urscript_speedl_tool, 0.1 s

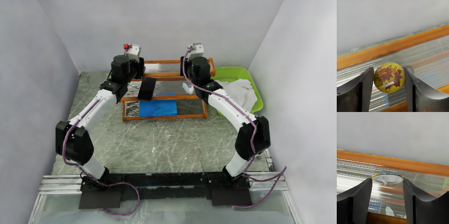R 100 641 676, -21 16 96, 98 -1 22, 43. L -129 647 666, 29 21 93, 96 0 -30, 43. Camera 956, 1 85 53, 100 -2 0

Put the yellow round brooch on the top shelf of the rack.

speedl(in_tool([0.005, -0.001, 0.001, 0.00, 0.00, 0.00]), a=5) # right
rq_move(134) # right
speedl(in_tool([0.000, 0.000, 0.000, 0.00, 0.00, 0.00]), a=5) # left
rq_move(137) # left
